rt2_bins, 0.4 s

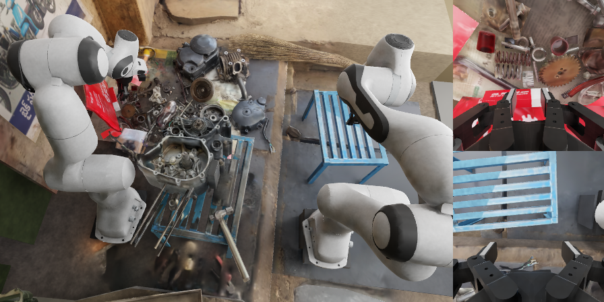R 333 -391 318, 0 1 -100, -100 -1 0, 85. L 472 509 70, -15 30 -94, -89 -45 0, 33. Camera -282 -17 1219, 42 3 -91, 11 -99 2

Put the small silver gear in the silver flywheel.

0 128 128 128 128 128 128 0 127 131 124 129 129 133 179
